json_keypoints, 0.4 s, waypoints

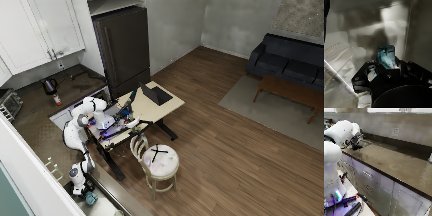R 467 620 -143, -2 16 -99, -100 2 2, 59. Camera 423 1527 1480, -49 -55 -67, -74 67 0
{"arm": {"points": [468.7, 600.7, -24.7, 506.0, 619.0, -143.9, 427.4, 620.1, -142.4]}}

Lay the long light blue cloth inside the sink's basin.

{"arm": {"points": [474.8, 601.3, -43.8, 494.3, 621.6, -162.1, 454.5, 621.5, -162.0]}}
